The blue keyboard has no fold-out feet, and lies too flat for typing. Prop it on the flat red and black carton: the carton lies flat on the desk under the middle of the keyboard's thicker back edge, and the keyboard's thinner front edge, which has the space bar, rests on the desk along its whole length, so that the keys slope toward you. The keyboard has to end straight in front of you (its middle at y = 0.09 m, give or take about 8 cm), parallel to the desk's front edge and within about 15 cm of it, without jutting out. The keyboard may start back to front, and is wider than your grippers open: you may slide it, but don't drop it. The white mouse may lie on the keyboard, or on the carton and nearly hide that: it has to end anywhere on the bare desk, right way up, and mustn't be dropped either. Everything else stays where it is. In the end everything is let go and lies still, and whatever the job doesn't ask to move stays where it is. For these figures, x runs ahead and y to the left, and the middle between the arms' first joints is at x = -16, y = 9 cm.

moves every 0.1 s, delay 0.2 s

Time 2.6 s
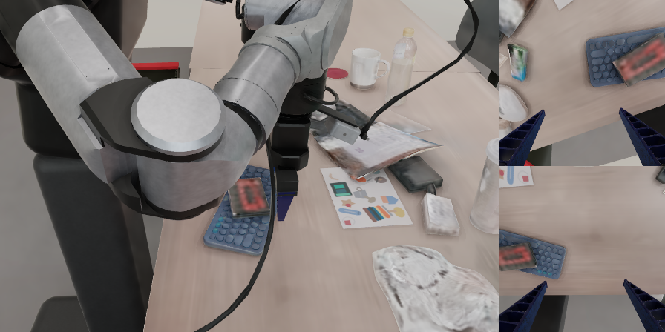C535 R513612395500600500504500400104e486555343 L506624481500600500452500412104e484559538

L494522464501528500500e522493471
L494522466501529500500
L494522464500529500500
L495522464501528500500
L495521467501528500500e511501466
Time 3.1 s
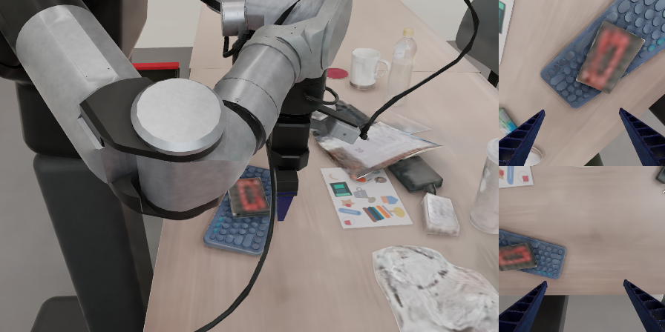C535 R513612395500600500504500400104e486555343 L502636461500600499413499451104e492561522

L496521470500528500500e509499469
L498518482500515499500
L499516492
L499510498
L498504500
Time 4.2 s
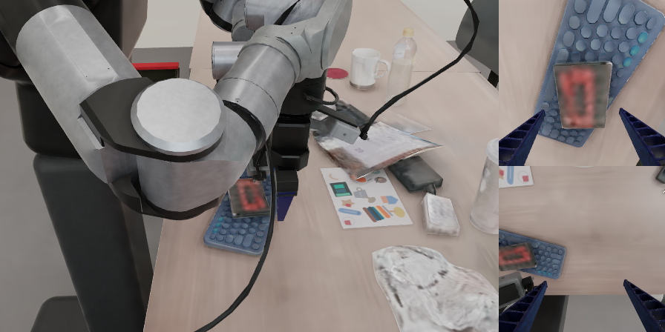C535 R513612395500600500504500400104e486555343 L500648448496600501401496484104e495565507

L499509499
L499508500
L499506501
L499506500
L499507500
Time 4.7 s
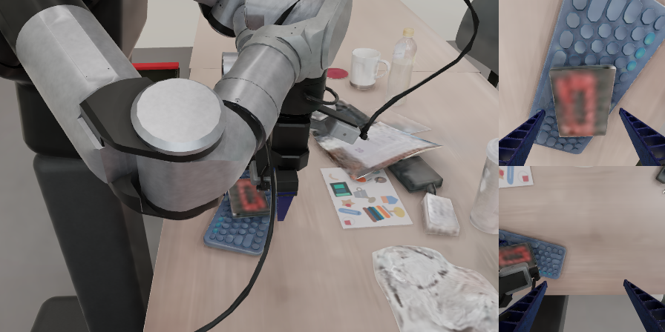C535 R513612395500600500504500400104e486555343 L500652448493600502402494482104e494566505

L499506501
L500505500
L500505500
L499503500500500500460
L499501500500500500460
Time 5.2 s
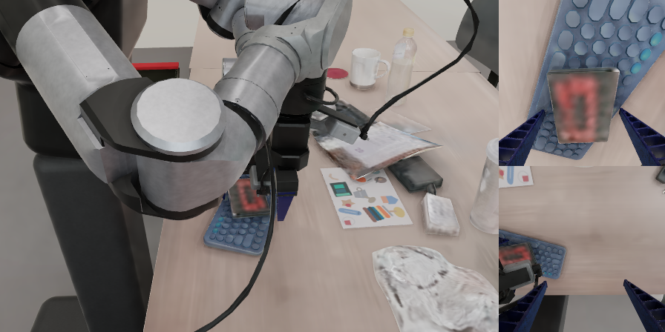C535 R513612395500600500504500400104e486555343 L500654448493600502402494483104e494567505

L499501500500500500474
L499501500500500500486
L499500500500500500486
L499500500500500500486
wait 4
L500492501
L499483503
L498484515500488499490
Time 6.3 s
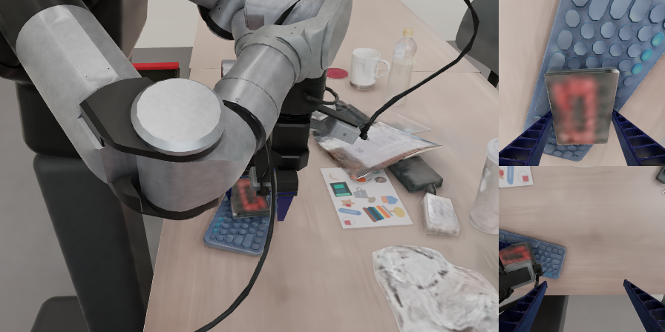C535 R513612395500600500504500400104e486555343 L499654448493600502402493483078e493567507

L495491527500476498490
L492497536500472498490
L490498537500471499490
L490499538500471499490
L490499537500471498490
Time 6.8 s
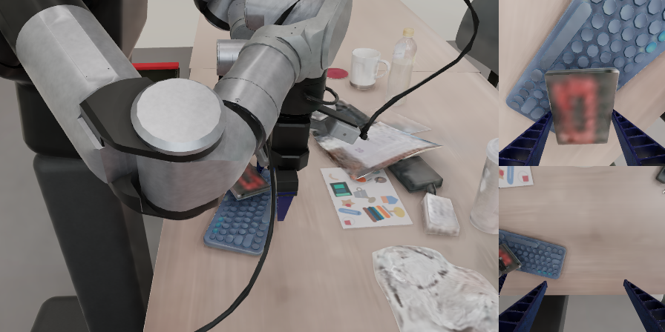C535 R513612395500600500504500400104e486555343 L496650463495600501417496444078e489566522

L490498537500471498490
L490498537500471499490
L491499537500471499490
L491499537501471498490
L490499538501470498490e465494531
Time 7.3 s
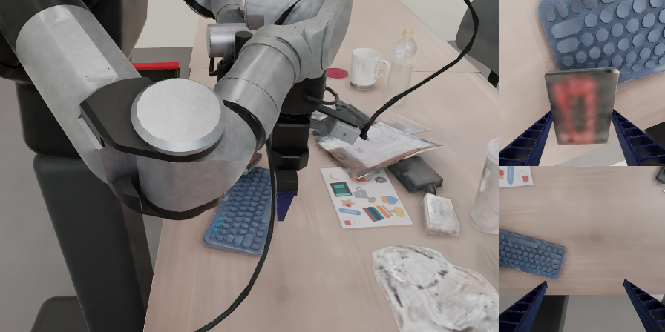C535 R513612395500600500504500400104e486555343 L490650483497600499460498408078e476565542

L490499537500470498490e463491530
L493509527500479499490
L497517517500488499490
L499517508500494500490
L500515504
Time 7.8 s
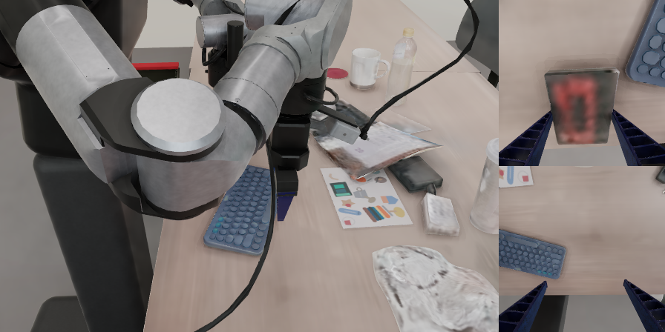C535 R513612395500600500504500400104e486555343 L486653498500600499503499400078e463562553

L502510500
L501506501
L502502501
hold
L502500500500500499517
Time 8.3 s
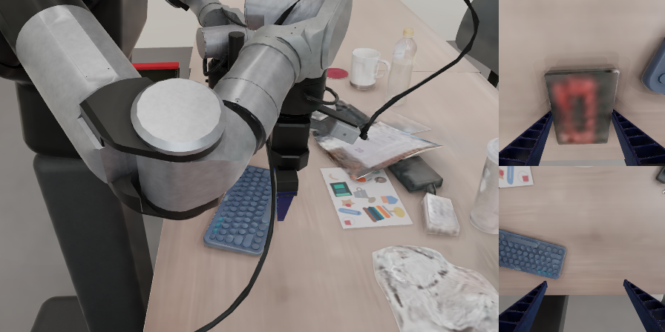C535 R513612395500600500504500400104e486555343 L486658499499600500504500400078e461564553

L502500500500500499517
L501500500500500500511
hold
hold
hold
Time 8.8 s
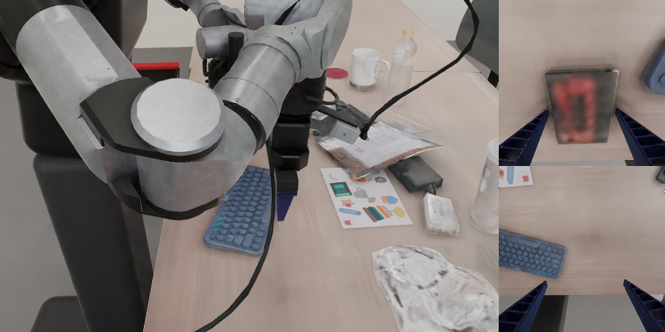C535 R513612395500600500504500400104e486556343 L486658499500600500504500400093e461563554

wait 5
R492509508502501503500 L500489500
R483519516504503506500 L500478500
R474528524506504509493 L503469498
R470532528507505510493e496507501 L503465496
R469534529507505510491e496505500 L514473479492508496500
R470534526506505510494 L523482464484515493500
R468534528507505511493 L528488457480517492494
